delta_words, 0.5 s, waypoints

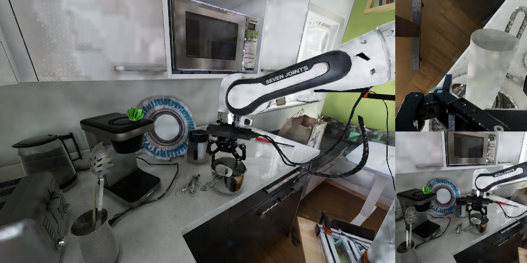R 106 345 508, -6 99 -15, -94 -1 35, 88. Camera 515, 0 36 93, 100 0 0

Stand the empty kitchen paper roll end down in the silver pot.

R left 4 up 83 near 15 tipaway 0 open 1
